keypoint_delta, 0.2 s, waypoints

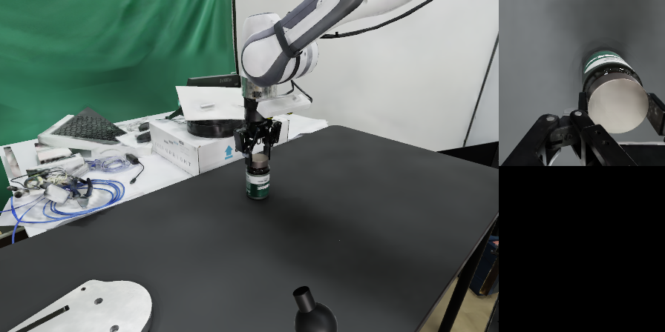R 23 352 762, 0 100 -1, -79 0 -62, 54. Camera 463, 0 44 90, 100 0 0

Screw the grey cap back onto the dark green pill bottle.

R499494496468499475532500525
